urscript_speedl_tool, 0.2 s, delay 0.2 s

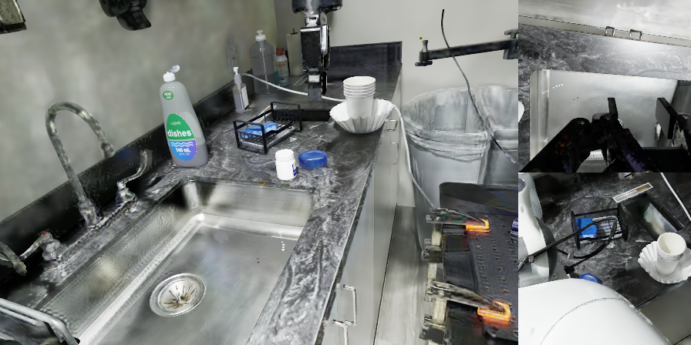R 69 158 548, -8 98 -17, -26 -18 -95, 42. Camera 428, -7 47 88, 99 15 0

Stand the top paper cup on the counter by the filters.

speedl(in_tool([0.013, -0.140, -0.004, 0.07, 0.01, 0.04]), a=5)
rq_move(131)
